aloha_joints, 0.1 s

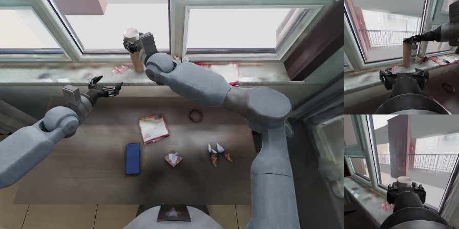R joints -146 -82 112 65 102 -7 27, 788 187 377, 84 49 -26, 50 -86 0, 65. L joints 138 11 -95 -110 -92 8 -11, 622 276 283, 87 -32 -38, -35 -94 0, 103. Camera 150 0 906, 43 1 -91, 0 -100 -1
[2.400, 0.199, -1.663, -1.919, -1.605, 0.139, -0.192, 1.00, -2.547, -1.439, 1.954, 1.130, 1.781, -0.123, 0.476, 0.63]

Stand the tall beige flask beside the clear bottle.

[2.400, 0.199, -1.663, -1.919, -1.605, 0.139, -0.192, 1.00, -2.548, -1.439, 1.955, 1.130, 1.780, -0.123, 0.476, 0.75]
